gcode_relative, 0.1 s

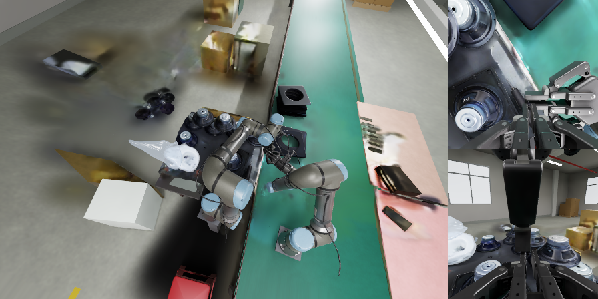R 475 52 249, 44 90 0, 90 -44 0, 12. L 470 62 277, 0 0 -100, -44 -90 0, 7. Camera -263 91 1304, 51 19 -84, 37 -93 1

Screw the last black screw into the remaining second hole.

T1 G91 G1 X0.0 Y0.0 Z0.0 A0.1 B-0.2 C0.0 S24.0
T2 G91 G1 X0.2 Y-0.5 Z2.9 A0.0 B0.0 C0.0 S0.0
